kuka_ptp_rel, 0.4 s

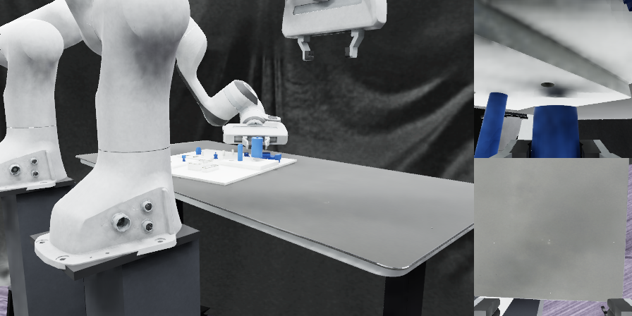R joints -9 -32 -12 -154 -8 123 29, 335 -386 300, 0 0 -100, 0 -100 0, 78. L joints 4 58 -18 -83 -38 94 3, 544 -12 65, -62 -68 -38, 74 -67 -2, 33. Camera -312 -802 235, 69 70 -18, 72 -70 0

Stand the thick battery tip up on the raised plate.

L: PTP_REL {A1 0.07, A2 -0.01, A3 -0.09, A4 -0.09, A5 -0.17, A6 0.08, A7 0.05}
L: GRIP(0.0)
